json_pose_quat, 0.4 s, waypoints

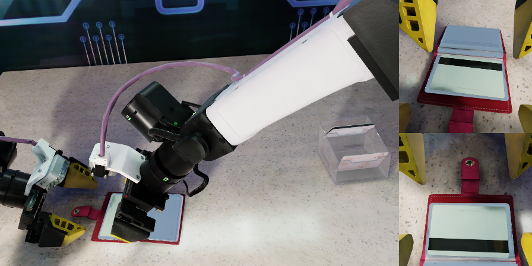R 225 114 41, 7 65 -76, 99 -11 0, 95. L 237 187 30, -3 -88 -47, -100 3 1, 95. Camera -125 -4 495, 75 -3 -66, -7 -100 -4
{"right": {"position": [0.225, 0.114, 0.041], "rotation": [0.231, -0.698, -0.627, -0.257], "gripper": 0.095}, "left": {"position": [0.237, 0.187, 0.030], "rotation": [0.373, 0.599, -0.613, 0.357], "gripper": 0.095}}

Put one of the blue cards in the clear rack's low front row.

{"right": {"position": [0.224, 0.106, 0.019], "rotation": [0.211, -0.717, -0.620, -0.238], "gripper": 0.096}, "left": {"position": [0.237, 0.187, 0.031], "gripper": 0.096}}
